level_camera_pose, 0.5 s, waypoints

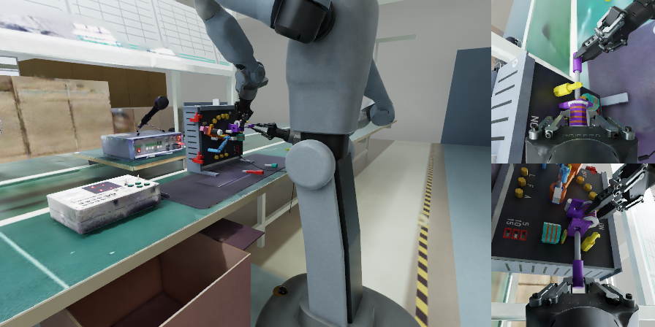R 35 129 1320, -97 -24 4, 23 -96 -16, 18. L -25 104 1210, -16 69 71, 65 61 -45, 26. Camera 309, 0 24 97, 100 0 0
R509532580403476504523404484018 L494526552484569571565561455026

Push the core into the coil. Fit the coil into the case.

R508532580403476504523404485000 L492529554484569571565561455000
